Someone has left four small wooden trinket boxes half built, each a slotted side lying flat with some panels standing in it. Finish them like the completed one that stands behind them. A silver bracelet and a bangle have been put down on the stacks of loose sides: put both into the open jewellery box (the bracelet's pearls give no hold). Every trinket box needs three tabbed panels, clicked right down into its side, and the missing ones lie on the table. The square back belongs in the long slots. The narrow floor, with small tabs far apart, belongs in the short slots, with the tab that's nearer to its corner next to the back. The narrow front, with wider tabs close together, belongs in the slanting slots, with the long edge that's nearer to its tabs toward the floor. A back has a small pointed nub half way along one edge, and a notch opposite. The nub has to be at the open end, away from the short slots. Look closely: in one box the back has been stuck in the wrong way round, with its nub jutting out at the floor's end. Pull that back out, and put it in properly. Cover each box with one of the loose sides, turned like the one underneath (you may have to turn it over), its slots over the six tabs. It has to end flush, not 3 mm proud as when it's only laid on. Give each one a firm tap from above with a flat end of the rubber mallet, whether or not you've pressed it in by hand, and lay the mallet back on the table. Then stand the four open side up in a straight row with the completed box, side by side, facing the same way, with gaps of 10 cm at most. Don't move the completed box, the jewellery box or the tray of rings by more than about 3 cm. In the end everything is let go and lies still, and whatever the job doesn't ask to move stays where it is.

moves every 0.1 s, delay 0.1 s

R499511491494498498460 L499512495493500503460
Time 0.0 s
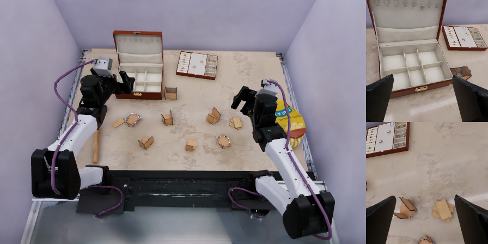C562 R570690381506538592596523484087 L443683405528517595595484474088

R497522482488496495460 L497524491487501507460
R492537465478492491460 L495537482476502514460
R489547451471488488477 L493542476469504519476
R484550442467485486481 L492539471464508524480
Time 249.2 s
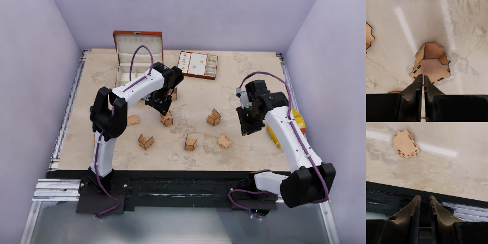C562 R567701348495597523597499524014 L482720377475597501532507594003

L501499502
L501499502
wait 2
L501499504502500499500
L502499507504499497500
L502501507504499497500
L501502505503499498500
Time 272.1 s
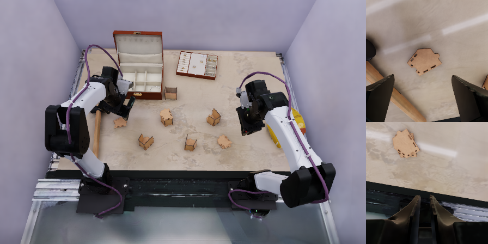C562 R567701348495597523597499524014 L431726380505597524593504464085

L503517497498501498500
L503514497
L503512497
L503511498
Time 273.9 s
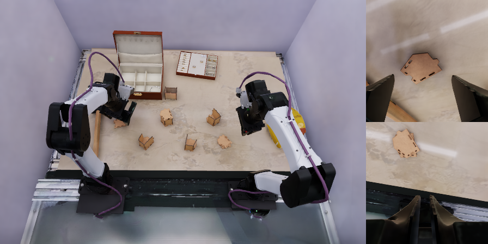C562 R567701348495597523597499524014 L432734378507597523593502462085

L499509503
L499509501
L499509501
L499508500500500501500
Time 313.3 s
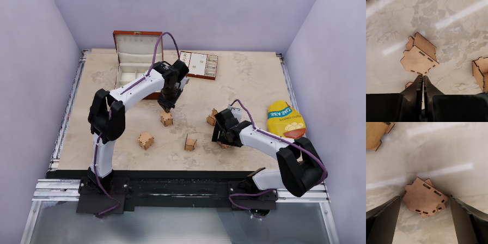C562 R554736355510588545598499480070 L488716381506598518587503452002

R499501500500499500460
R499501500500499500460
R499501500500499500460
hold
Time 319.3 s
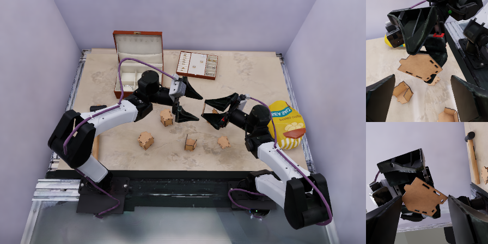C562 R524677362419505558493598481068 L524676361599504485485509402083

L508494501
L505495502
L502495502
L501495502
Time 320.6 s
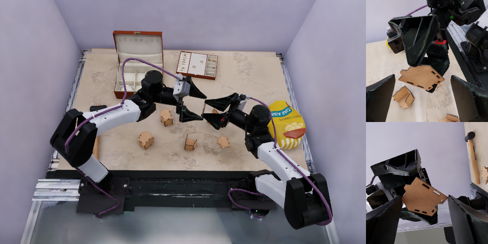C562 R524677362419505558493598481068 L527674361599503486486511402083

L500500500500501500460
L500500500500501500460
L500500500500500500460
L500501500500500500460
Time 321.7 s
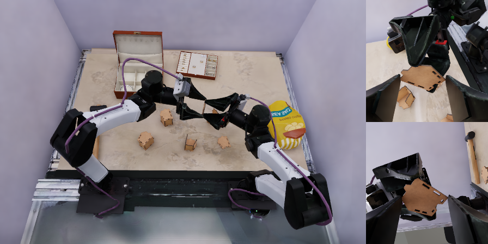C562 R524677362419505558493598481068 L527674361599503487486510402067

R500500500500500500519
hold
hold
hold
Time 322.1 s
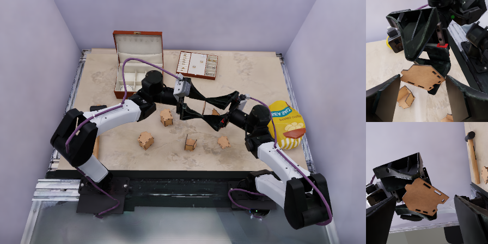C562 R524677362419505558492598481086 L527675361599504487486510401067

hold
R500501499
R499502498499499500500
R503504491498497499500
R508506484496495499500
R519508476495495498500
R528513471494496498500
R530523475493501493500 L499501500500500501490
R527531481492504490500 L499503501499499502490
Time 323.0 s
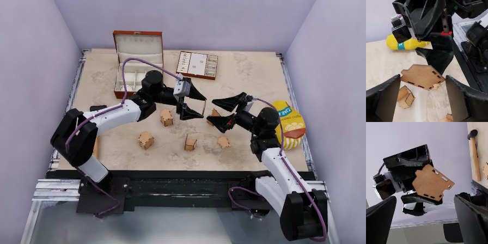C562 R531674358419503559492598484086 L527675361599504487486510401067

R523538487491506484500 L497512501493496507490
R522542491490508481500 L495522501488492513490
R526545489490509474500 L489537497479487524490
R530541486491510468500 L483546492472482533490
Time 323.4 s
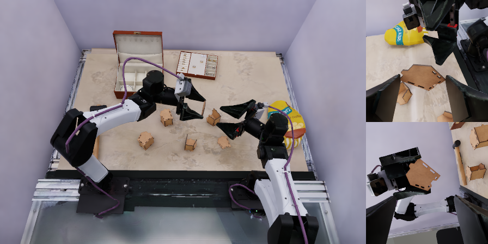C562 R539680355426515565503598481086 L527678362599509489489503401067

R539540484492510459500 L477547485472480541490
R545543482490508452500 L471547481473479545490
R553546479485504445500 L467546480476480550490
R559546476480500440500 L461548479478480554490
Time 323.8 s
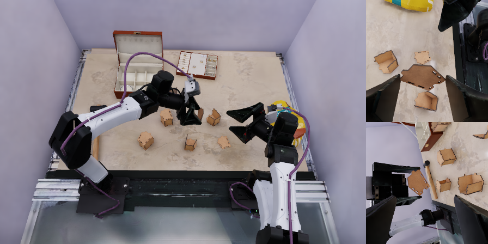C562 R550685353445538575534592478086 L524688360592539500509480402067

R561544475475493440500 L458549479481482559490
R561540474472488441500 L455554479483484564490
R558534475470482445500 L455554478487487567490
R554529475469478449500 L454548478492491568490
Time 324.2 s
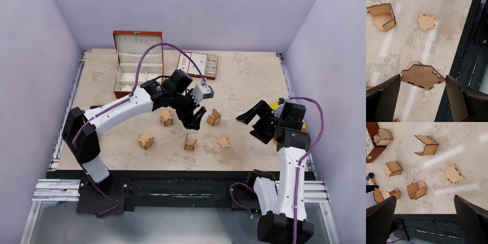C562 R567692352475572564575557466086 L519696356564577505534477409067

R544523478471476459500 L462539481496495560490
R536519480473476467500 L469532484499499552490
R527514482477480476500 L478531488500500538490
R520511485480482482500 L486532492500501528490
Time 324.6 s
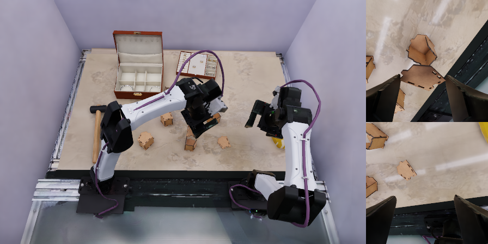C562 R579698350495591541595517474086 L517708353520598504544495410067

R514508486484486487500 L489530493499501517490
R510505487487490491500 L494526496499500509490
R506504488489492494500 L491519495498500506490
R504503489490494495500 L488516494498500506490
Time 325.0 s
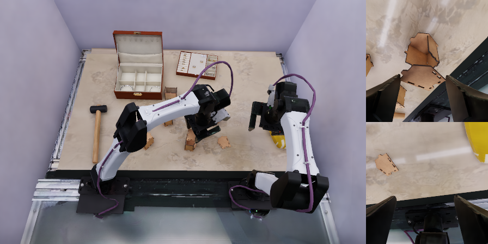C562 R583700350502595531599503483086 L517715352507600504543501410067

R502503489491495497500 L487513494498500507490
R501502489492496498500 L487510494498500506490
R501501489493497498500 L489508495498500506490
R501501489494497498500 L488508495498501506490
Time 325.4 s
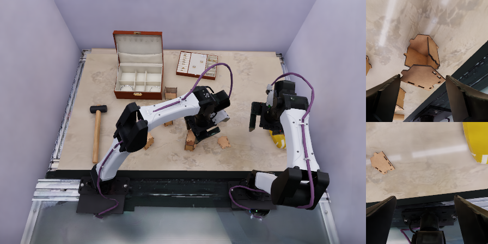C562 R584701350503596529599501486086 L517717351507600504543501410067

R501501489494497499500 L488507495498501506490
R500502490494498499500 L488507495498501506490
R500501492496499499500 L489507495498501505490
R500501495 L490505495499501505490
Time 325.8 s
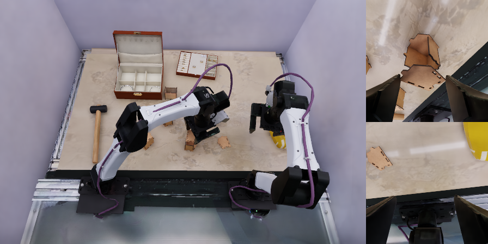C562 R584701348504597525599499488086 L516718351505600503543501410067

R500500498 L493503496499501504490
L496500498
L498499499
hold
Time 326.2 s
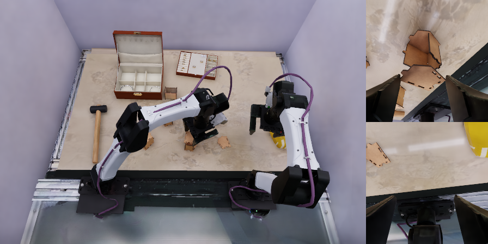C562 R584701347504597523599499488086 L514719350502600503543502410067

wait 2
L502500501
L502500501
L502500501
L502500501
L502499501
L502499501
L502499501
L502499501
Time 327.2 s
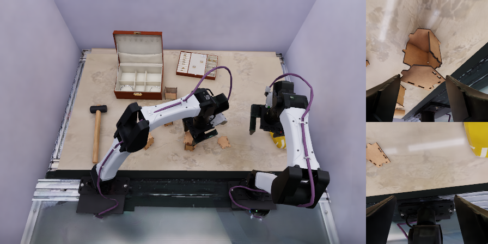C562 R584701347504597523599499488086 L514719350501600502543502410067

hold
hold
hold
hold
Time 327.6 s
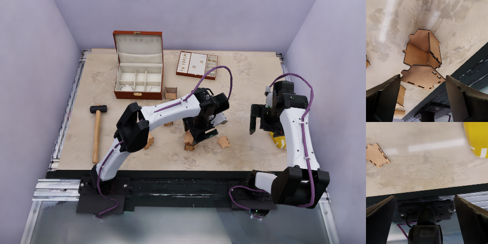C562 R584701347504597524599499488086 L514719350502600503543502410067

hold
L502503500501500499490
L504505500502501499490
L504506500
L504509500
L502512500
L501513501
L499513500
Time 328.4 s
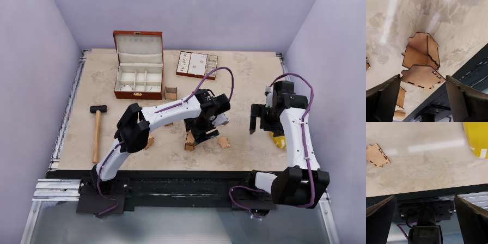C562 R584701347504597524599499488086 L515719350503600504542502409067

L498513500
L498511500
L498509500
L499507500
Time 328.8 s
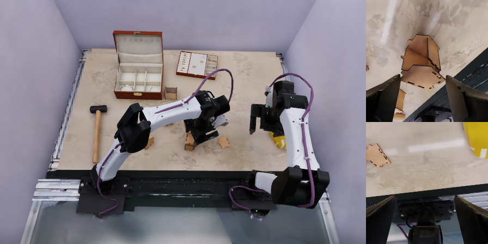C562 R584701347504597524599499488086 L515721350503600504542502409067

L499506500
L498506500
L498506500
L498505499
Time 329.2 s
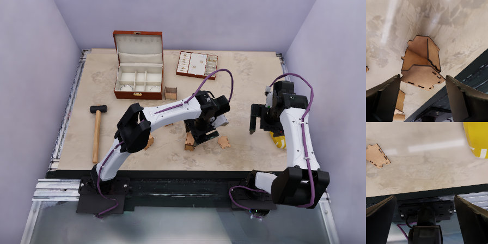C562 R584701347504597524599499488086 L515722350503600504542503409067

L499503500
hold
hold
hold
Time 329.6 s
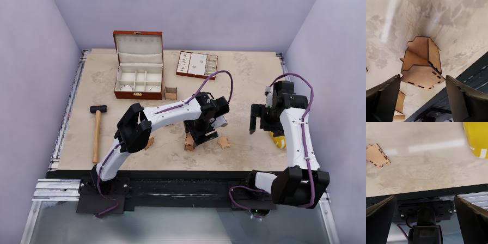C562 R584701347504597524599499488086 L515723350502600504542503409067

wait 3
L499500500
L499500500501499500490
hold
L500500500
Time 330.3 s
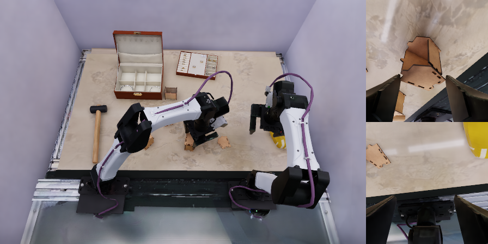C562 R584701347504597524599499488086 L515724350502600504542503409067

L501498500
L501499500501498499490
L501499500
L501500500
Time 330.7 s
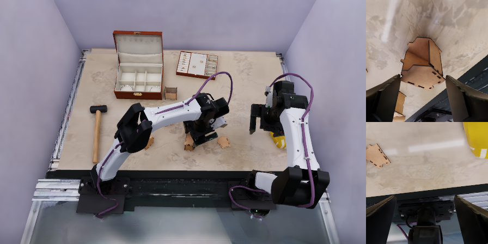C562 R584701347504597524599499488086 L515724350501600505542504409067

L500501500
L500501500
L500502499
L500502500
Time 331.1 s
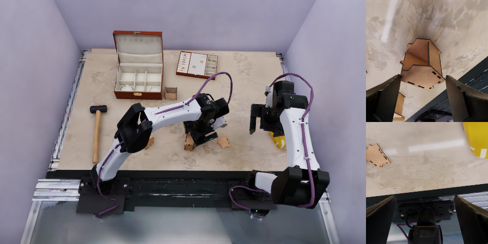C562 R584701347504597524599499488086 L515725350502600505543504410067

L500503500
L500503500
L500503500
L500503500
L500503500
L500503500
L500503500
L500503500
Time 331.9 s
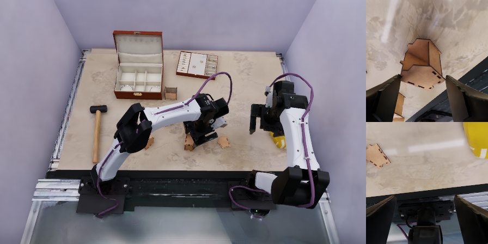C562 R584701347504597524599499488086 L515725350502600505543504410067

L500503500
L500503500499499500516
L499503499499499500516
L501498499500499499515
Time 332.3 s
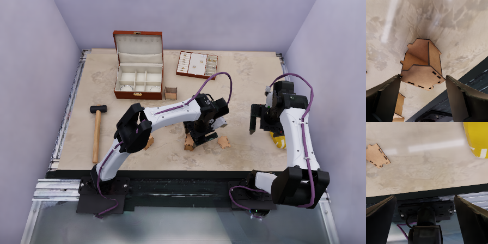C562 R584701347504597524599499488086 L515725350502600505543504410073

L502491500500499498500
L508487501502500493500
L513485501504500488500
L513483500505500486500
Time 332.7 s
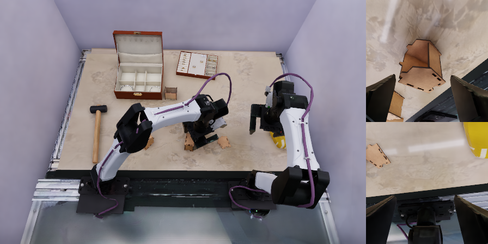C562 R584701347504597524599499488086 L515726350503600505543504410082

L512480498505500484500
L512480498505500486500
L510483498504500488500
L508486498502501491500
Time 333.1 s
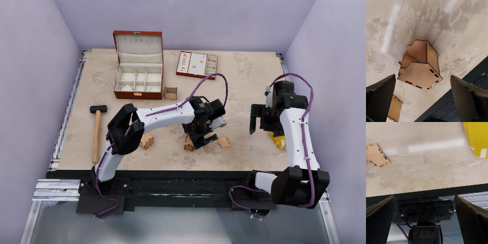C562 R584701347504597524599499488086 L516724350512599510544504410082

L504489497501501494500
L503489497501501495500
L504489498501501495500
L505488499500501495500
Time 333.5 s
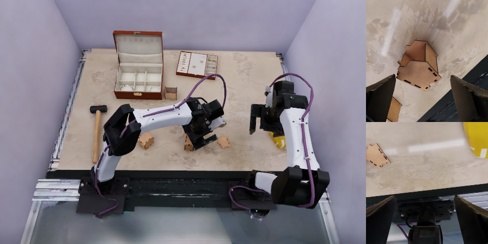C562 R584701347504597524599499488086 L516724349514598511544504410082

L506488500500500496500
L505489499500500496500
L505489499500500496500
L505489499500501496500
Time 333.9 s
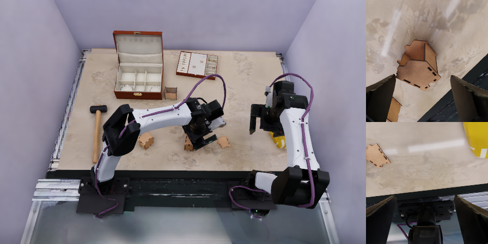C562 R584701347504597524599499488086 L516723349515598511544504410082

L505490500500501497500
L504493500
L504497500
L502498500
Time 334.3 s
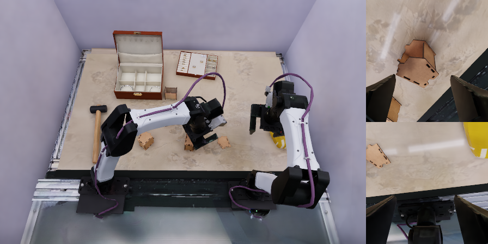C562 R584701347504597524599499488086 L517721349518598512544503410082

hold
hold
L499502499
L498503499
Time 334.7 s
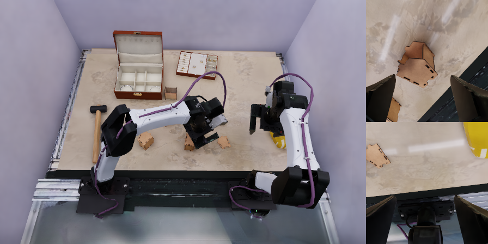C562 R584701347504597524599499488086 L517720349519597512544502410082

L498503499
L498503500
L499502500
L499502500
L499502500
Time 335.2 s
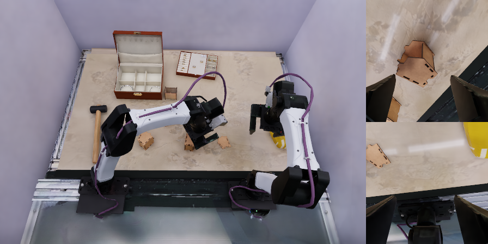C562 R584701347504597524599499488086 L517720349519598511544502410082

L500502501
L500503501
L500503500
L500502500
L500502500
L500502500500500500460
L501501500500500500460
L501502500500500500460
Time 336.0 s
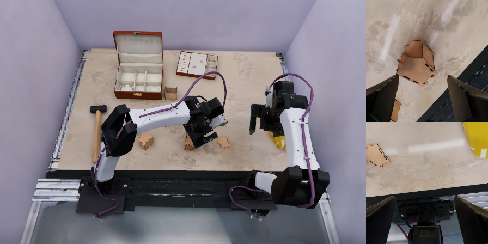C562 R584701347504597524599499488086 L517720349519598511544502410058

L502502500500500500462
L502503500500500500466
L502504500500500500481
L502504500
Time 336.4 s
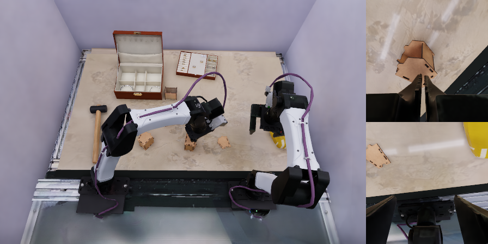C562 R584701347504597524599499488086 L517721348518598511544502410003

L502504501
L502504501
L502505501
L495520497498499504500
L488535494496499509500
L476554488493499515500
L465566483490499520500
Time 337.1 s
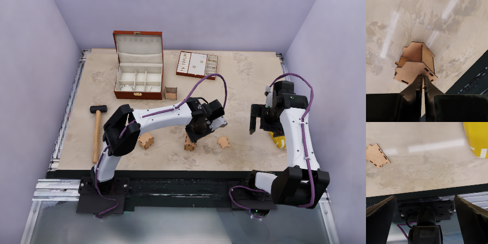C562 R584701347504597524599499488086 L517723348516598510543502410003

L456576479488500525500
L447587474486500529500
L446587473485503529500
L442590470483507530500
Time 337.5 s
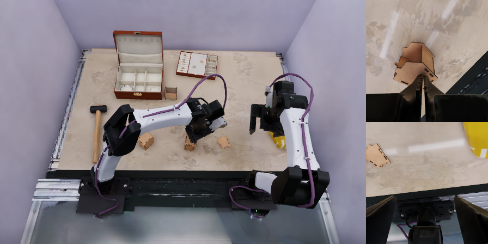C562 R584701347504597524599499488086 L517723348516598510543502410003

L417612460481497542500
L500500500500500500500
L500500500500500500500
L502495501
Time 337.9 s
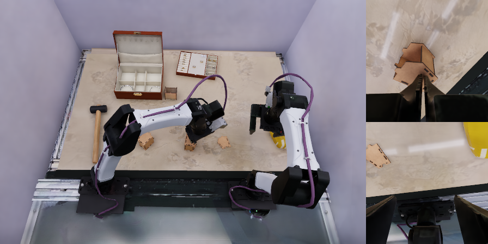C562 R584701347504597524599499488086 L517724348516598510542502409003

hold
L499502500
L499498500
L499493500
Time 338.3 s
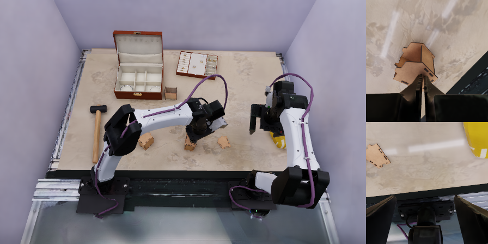C562 R584701347504597524599499488086 L517724348516598510542502409003

L499490500
L499487500
L498489499
L497491499
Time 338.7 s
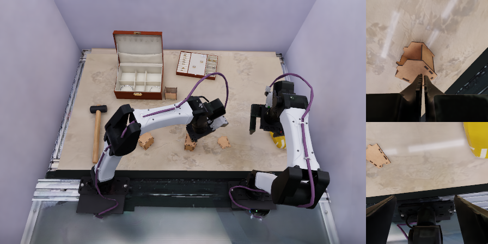C562 R584701347504597524599499488086 L518721349516598510542502409003

L497495498
L497497499
L497498499
L498498499
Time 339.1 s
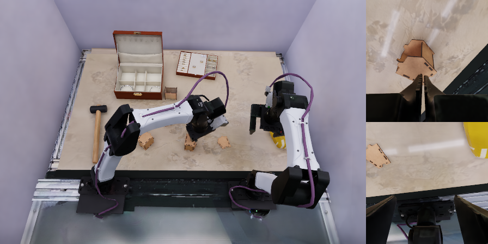C562 R584701347504597524599499488086 L517720348515598510542502409003

L498498499
L499498500
L499498500
L500498500
L500498500
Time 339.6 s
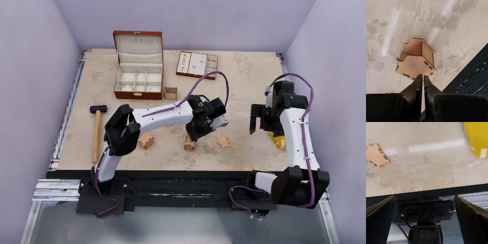C562 R584701347504597524599499488086 L517720348515598509542502409003

L500498500
L500498500
L500498500
L500498500
L500498500
L500498500
L500498500
L500498500
L500498500
L500498500
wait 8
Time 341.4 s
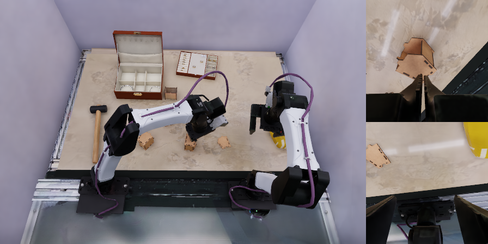C562 R584701347504597524599499488086 L517720348515598509542502409003

hold
R494504504501498500484 L498494500500499501500
R489507509503497500484 L495488499499498501500
R472518517504492500488 L484484502500493499500
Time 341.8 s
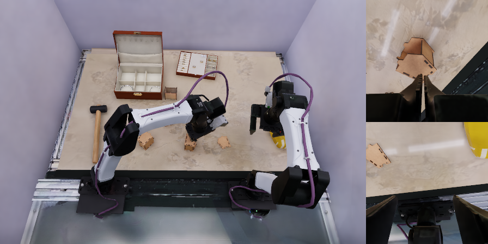C562 R584701347504597524599499489077 L516719348515598509542502409003

R459526523506488500500 L475483505501488497500
R445536526505483500500 L450482507502481497500
R438542528505481500500 L431486509501475498500
R441542526503482500500 L418490511501472499500
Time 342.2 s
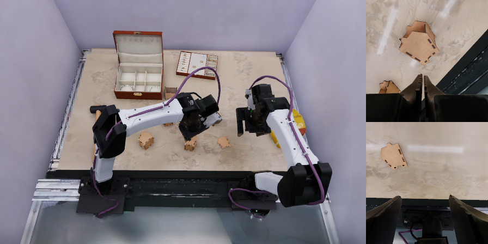C562 R569710350498597525600500508071 L507713346516598511550501413003

R446539524503484500500 L415491511501471500500
R460532521504488500500 L416492509501472500500
R470529517503492500500 L416493508501473501500
R484525512503496499500 L414495506500474502500
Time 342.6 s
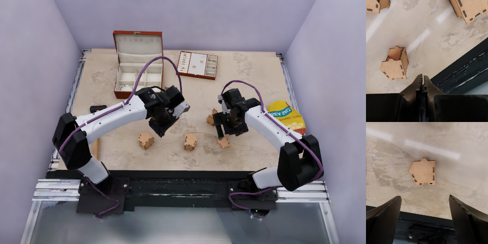C562 R553722353493597522596501528071 L481707349516597517572500431003

R494522508 L413496503499475503500
R500517504501500498500 L421497502498478504500
R503513502500501498500 L429499501497481504500
R502508503 L446502501496486503500
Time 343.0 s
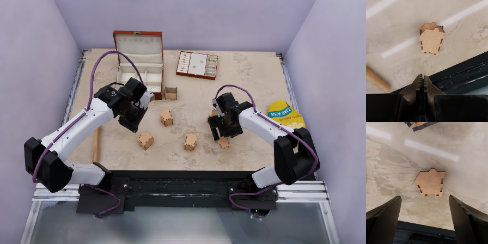C562 R550728354492597521595501531071 L455702351512596525589501455003

R502506503 L457505500496489503500
R503505503 L470507499496493502500
R502504503 L479507499496496502500
R503504503 L485507499496497501500
